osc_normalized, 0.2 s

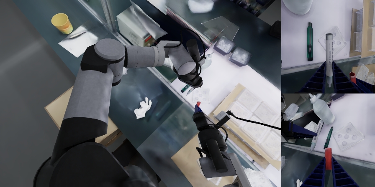R 434 82 113, 65 57 -50, 30 -80 -52, 16. L 502 170 113, 34 -44 -83, 3 -88 48, 16. Camera 139 201 751, 18 21 -96, 74 -67 0

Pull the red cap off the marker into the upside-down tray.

[0.120, 0.012, -0.058, -0.187, -0.066, 0.093, 1.00, 0.052, 0.096, -0.061, 0.199, 0.005, -0.008, 1.00]
